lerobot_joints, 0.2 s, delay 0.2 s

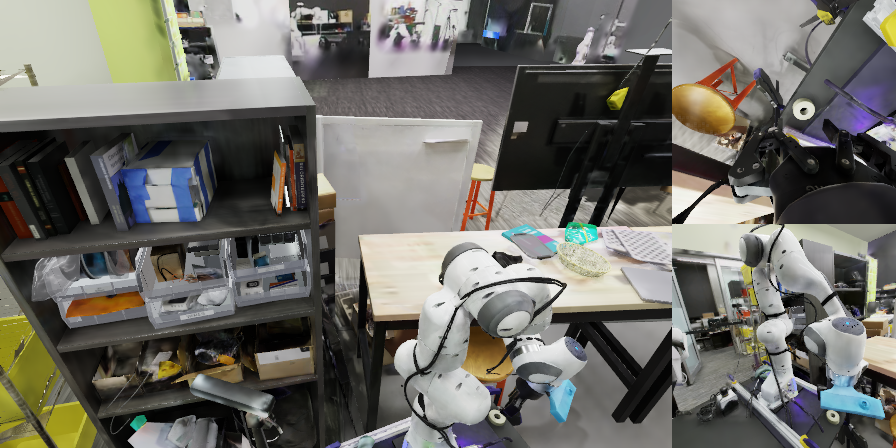R joints -68 -8 -31 -165 15 145 -138, -10 -301 6, 21 15 -97, -45 89 4, 70. Camera -451 469 1129, 78 -32 -54, -37 -93 0
{"j1.pos": -67.8, "j2.pos": -8.0, "j3.pos": -31.2, "j4.pos": -164.9, "j5.pos": 14.5, "j6.pos": 145.0, "j7.pos": -138.2, "grip.pos": 79}

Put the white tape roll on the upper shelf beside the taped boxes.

{"j1.pos": -70.6, "j2.pos": -12.4, "j3.pos": -31.8, "j4.pos": -167.8, "j5.pos": 11.7, "j6.pos": 146.7, "j7.pos": -135.7, "grip.pos": 78}
